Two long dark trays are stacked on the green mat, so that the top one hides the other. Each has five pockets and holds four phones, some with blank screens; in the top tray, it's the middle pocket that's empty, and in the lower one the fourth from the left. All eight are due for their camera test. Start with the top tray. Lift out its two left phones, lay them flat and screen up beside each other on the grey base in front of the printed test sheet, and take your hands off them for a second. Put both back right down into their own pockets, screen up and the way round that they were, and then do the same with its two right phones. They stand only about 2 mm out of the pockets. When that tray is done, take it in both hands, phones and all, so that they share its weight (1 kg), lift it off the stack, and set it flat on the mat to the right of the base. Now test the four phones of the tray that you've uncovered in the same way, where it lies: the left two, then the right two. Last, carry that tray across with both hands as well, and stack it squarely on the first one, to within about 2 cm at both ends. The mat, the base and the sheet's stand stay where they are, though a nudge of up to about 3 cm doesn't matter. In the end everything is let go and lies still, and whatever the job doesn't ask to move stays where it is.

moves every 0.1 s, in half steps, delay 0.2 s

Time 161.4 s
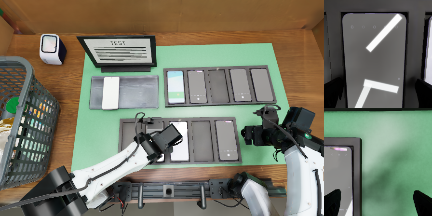C572 R595680281496595530600503506089 L493686275499594533600500501090

L497496505
L498496503
hold
hold
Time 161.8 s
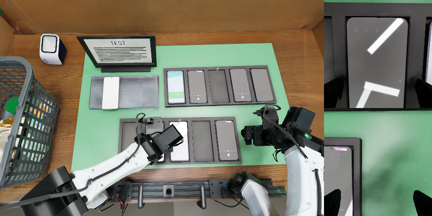C572 R595680281496595530600503506089 L492686276497593536600502503090

hold
hold
L498510496
L495524494498500499500
L495524494
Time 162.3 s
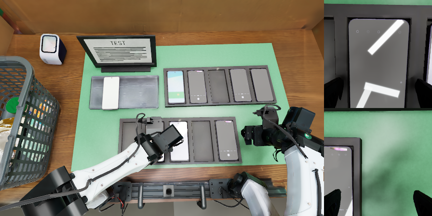C572 R595680281496595530600503506089 L492686276497593536600502503090

L497520498
L498516499
L497516498
L500516497
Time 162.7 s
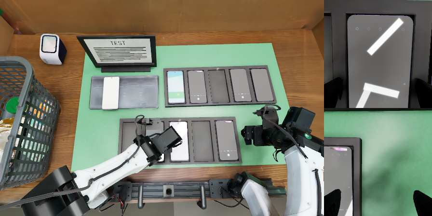C572 R595680281496595530600503506089 L491688275498593537600501503090

L498516496
L497516498
L497516498
L498516496494500501473
L498514496494500501473
L497516493494500501487
L499514492492502501489
L499514492493502503489
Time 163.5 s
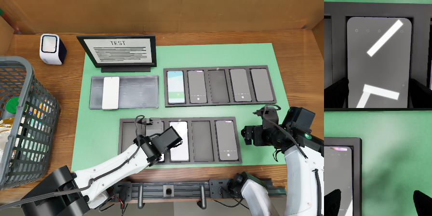C572 R595680281496595530600503506089 L492688276498592538600501503075

L499512492493500503489
L512494501497500498490
L524476512499500494490
L522468511499500494490
L522460511500500493490
L519458508500500493490
L514456508500500493490
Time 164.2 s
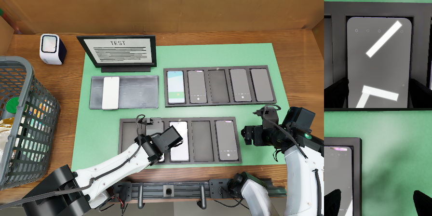C572 R595680281496595530600503506089 L492687276497593537600502503075

L511452508503500492490
L509446504503500492490
L511450505504500491490
L515456513507500490490
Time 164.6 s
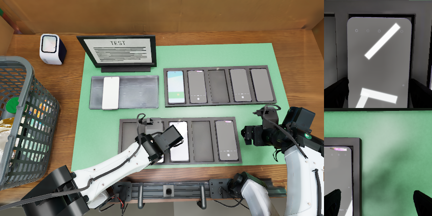C572 R595680281496595530600503506089 L491686275495594534600504503075

L522460518508500489490
L522462518508500489490
L522462518508500489490
L522462518508500489490
L518468516507500490490
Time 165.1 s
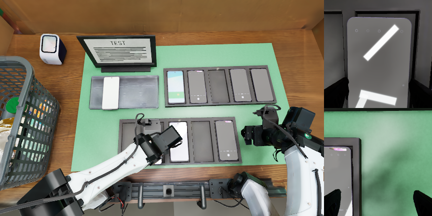C572 R595680281496595530600503506089 L490684273494594533600505503075

L511480508503500495490
L503494502
hold
hold
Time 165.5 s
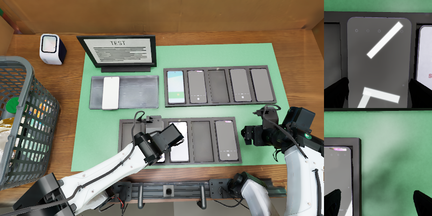C572 R595680281496595530600503506089 L492680275498593536600501503075

hold
L489486526
L477472550
L473468559
L469480564502506501490
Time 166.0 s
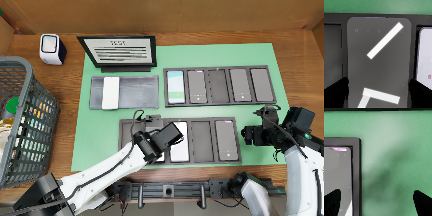C572 R595680281496595530600503506089 L491679277498594535600500505075

L468494566499508502490
L466502569498508503490
L470508574498510503490
L470512574498510503490
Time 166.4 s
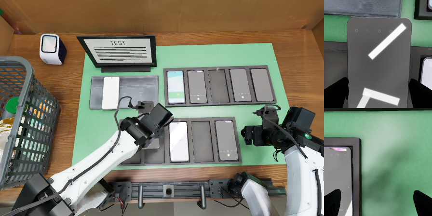C572 R595680281496595530600503506089 L485675288498593537600499508075

L468512573496510502490
L468512573496510502490
L468510576496510502490
L471512575496510502490
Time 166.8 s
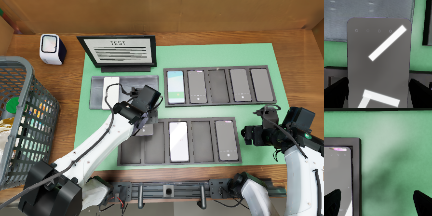C572 R595680281496595530600503506089 L479675301497593537600500508075

L471512575497510500490
L470514577497510500490
L470514574497508500490
L469530571497508500490
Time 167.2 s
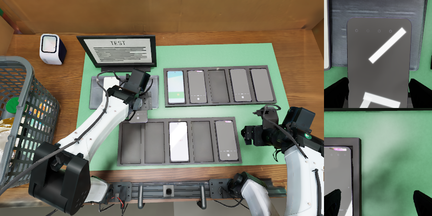C572 R595680281496595530600503506089 L473674314497593536600501507075

L470544562497508500490
L473554552494506501490
L482544532494506501490
L491542516497506500490
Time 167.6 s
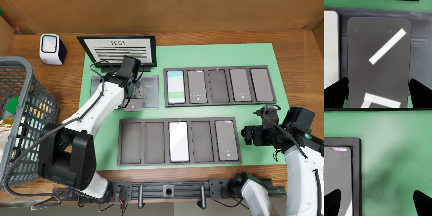C572 R595680281496595530600503506089 L467677326496593536600502506075

L497542508
L497550498
L492560484489502502490
L495564477486502502490
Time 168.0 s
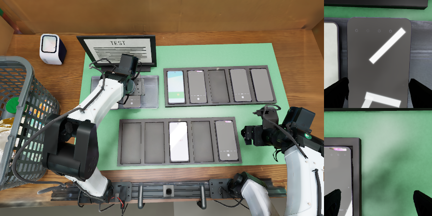C572 R595680281496595530600503506089 L466680331497592539600502505075

L498560479487502501490
L501554481490504500490
L501550481491504499490
L504542481491504499490
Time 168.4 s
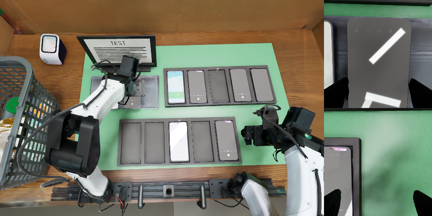C572 R595680281496595530600503506089 L466684331496592538600502504075

L506534482491502499490
L506532482491502499490
L506532482491502499490
L504532483491502499520
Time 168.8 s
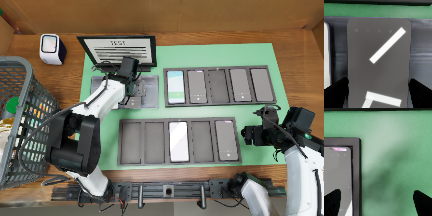C572 R595680281496595530600503506089 L466685331497592539600501504075

L504532483491502499520
L504532483491502499513
L503532482491502499500
L500528483493502500500
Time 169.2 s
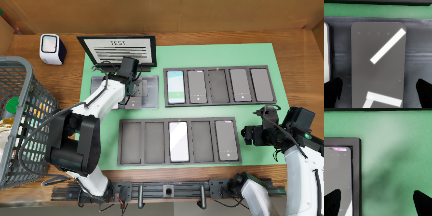C572 R595680281496595530600503506089 L466685331498592539600501504093

L500520486494500501500
L500510493
L500504497
hold
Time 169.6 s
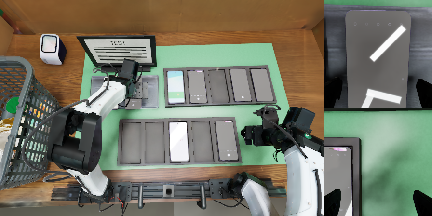C572 R595680281496595530600503506089 L467689330498593536600501503093

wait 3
L500484507503500500500
L502470511506500499500
L500450510
L501430508503500500500
L501412516506500499500
L506398526514500498500
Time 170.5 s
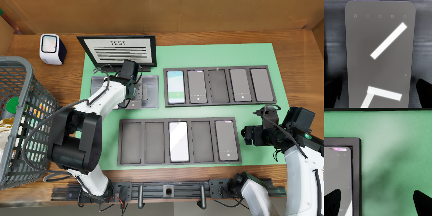C572 R595680281496595530600503506089 L466689327497595532600502503093

L476410527517500497500
L444426527515498496500
L435442523512500496500
L422450521511500498500
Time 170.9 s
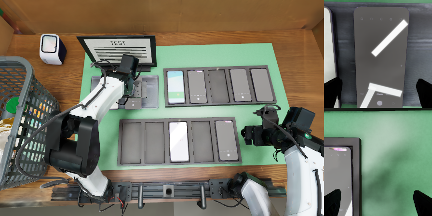C572 R595680281496595530600503506089 L465682327497595530600502504093

L424452517511504498500
L431454515511504498500
L430468512511504498500
L434480510511504498500
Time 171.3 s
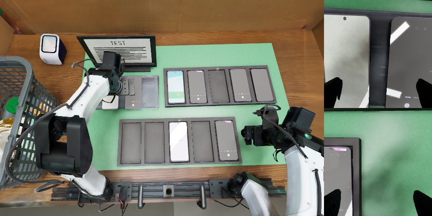C572 R595680281496595530600503506089 L452681329496595531600502507093

L441488507510506500500
L464502502506506499500
L488510504506506499500
L499518502504506498500
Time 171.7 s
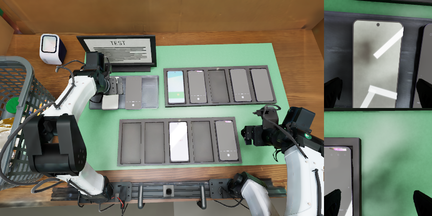C572 R595680281496595530600503506089 L441682330496594533600502508093

L498520499
L500520497
L498520499
L498518499
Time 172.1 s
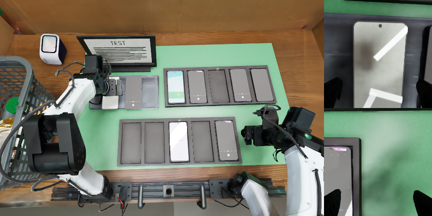C572 R595680281496595530600503506089 L440685330497594535600501506093

L500516500
L501516498
L501514498
L501510498
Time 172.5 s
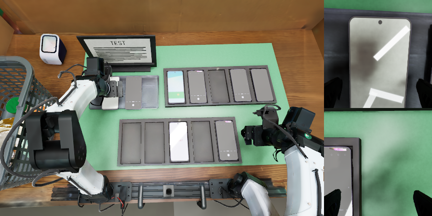C572 R595680281496595530600503506089 L440688330497594535600501506093

hold
hold
hold
hold
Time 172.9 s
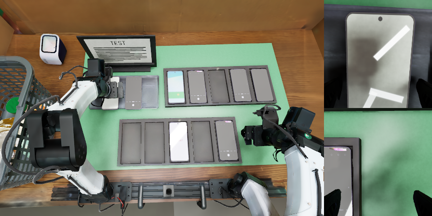C572 R595680281496595530600503506089 L440690330497594535600501506093

L500498500500502500470
L500498500500502500470
L500498500500502500485
L502498501501502498489
L502498501501502498489
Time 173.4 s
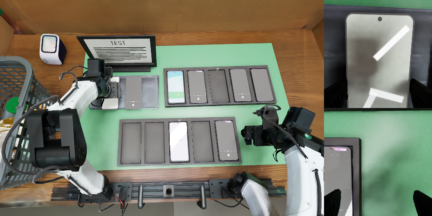C572 R595680281496595530600503506089 L440690330497594535600501505075

L500498500500502500489
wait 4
L503456495
L505416489
L518406471
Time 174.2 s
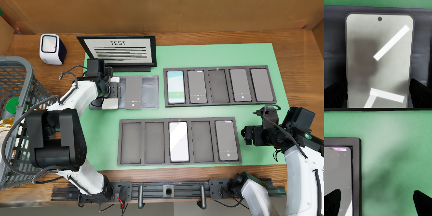C572 R595680281496595530600503506089 L440690330498594534600501504075

L526404470514498500490
L528414471520496502490
L537444445512496501490
L537468433507494500490
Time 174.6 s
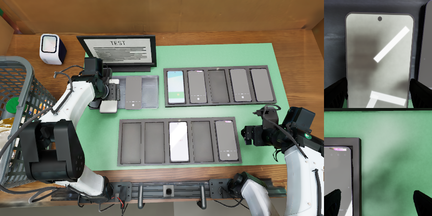C572 R595680281496595530600503506089 L442681323499595531600501503075

L534476431506494502490
L533474433508492503490
L532472434509492504490
L530474438509490504490
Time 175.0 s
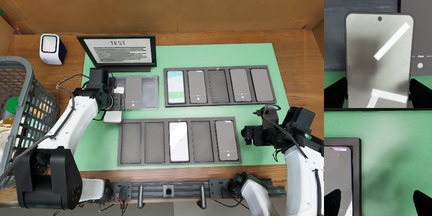C572 R595680281496595530600503506089 L449679311501595531600499500075

L526476435509490504490
L525478434509488504490
L523480436508488506490
L525480437508488506490
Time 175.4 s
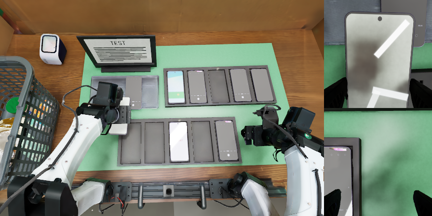C572 R595680281496595530600503506089 L456678298502595532600498498075

L523482436508488506490
L521484439509486504490
L517494448512484504490
L511502461511484505490
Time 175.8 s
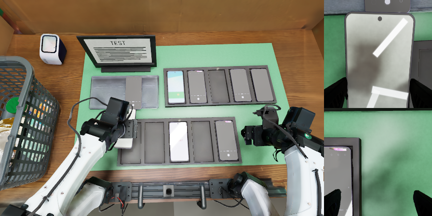C572 R595680281496595530600503506089 L463677285502595531600499496075

L506508467509484504490
L502504477509484504490
L499500484509486504490
L496496495511486505490
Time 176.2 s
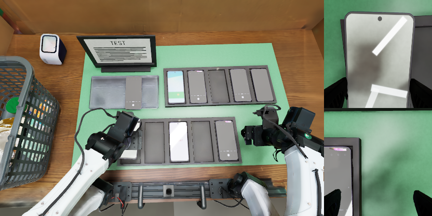C572 R595680281496595530600503506089 L467679277502595531600499497075

L492498501511488505490
L490502507511488505490
L490504510512490504490
L492504511512492504490
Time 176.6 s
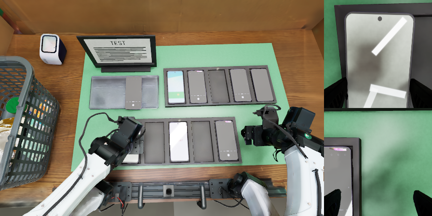C572 R595680281496595530600503506089 L468681273501595530600499499075

L492506511509492504490
L492502511509492504490
L492498511509492504490
L490496510508492506490
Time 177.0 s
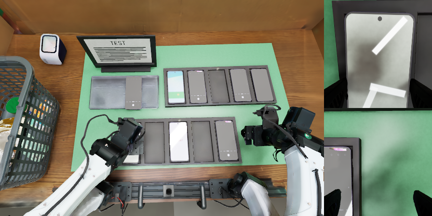C572 R595680281496595530600503506089 L468684273502595531600498500075

L492492511509492504490
L494492513509492504490
L494492513509492504490
L493492510508494506490
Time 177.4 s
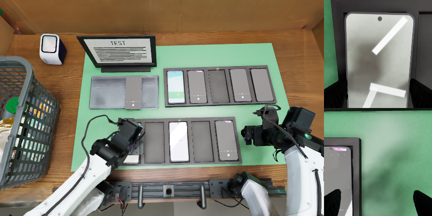C572 R595680281496595530600503506089 L467684273501595532600499500075

L494494508505496503490
L498494506
L499494504
L502494504
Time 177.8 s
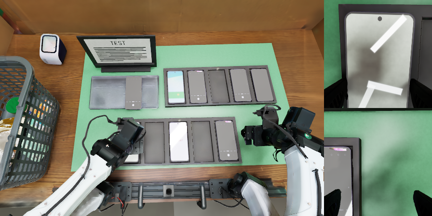C572 R595680281496595530600503506089 L467684274498594534600501503075

L502496504
L502496504
L503496502
L503496502
L503496502
L502496504
L503496502
L503496502
L503502502
L504508501
L504512501501498498490
L502512497
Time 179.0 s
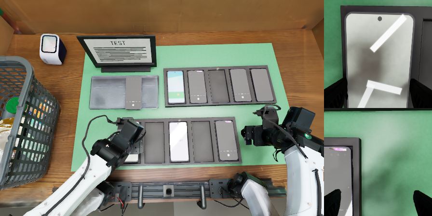C572 R595680281496595530600503506089 L467684275498594535600501503075

L497514490
L496516488
L495516489
L495516489
